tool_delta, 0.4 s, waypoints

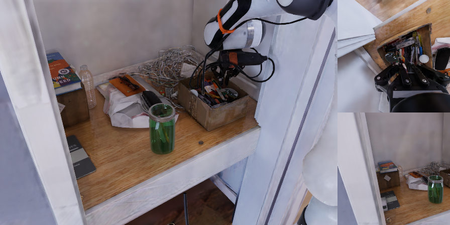R 218 605 998, -2 99 14, -99 0 -16, 17. Camera 756, 0 60 80, 100 0 0

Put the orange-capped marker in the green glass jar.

R526500542500461498499
